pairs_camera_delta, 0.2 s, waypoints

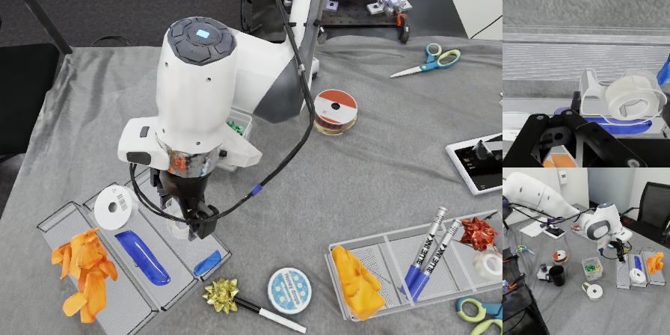R -127 94 572, -23 66 72, 69 63 -35, 77. Camera 634, -2 -46 -89

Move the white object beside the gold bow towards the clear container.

position x=-21 y=-6 z=+24 rotation rx=-1.3 ry=-4.0 rz=-11.2 grip=-41
